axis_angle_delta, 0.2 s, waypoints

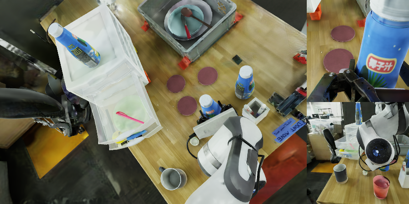R 693 -107 131, 76 41 -51, 49 -87 3, 67. Camera 467 -203 979, 26 35 -90, 11 -94 -33

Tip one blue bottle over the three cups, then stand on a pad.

position: -7.4 3.1 3.0; rotation: 0.22 0.03 0.98 9.7; gripper: 2.7
